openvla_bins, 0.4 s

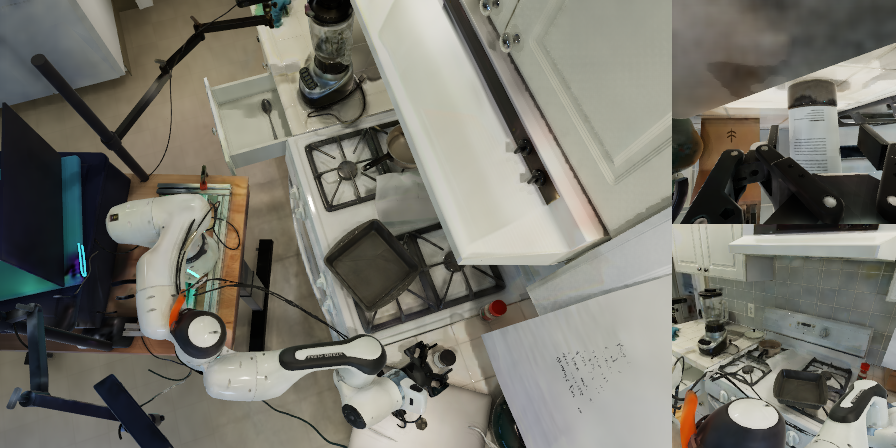R 299 378 1305, 75 -24 62, -48 -83 27, 70. Camera 1404, 0 -34 -94

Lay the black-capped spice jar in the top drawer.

129 127 129 129 128 129 190
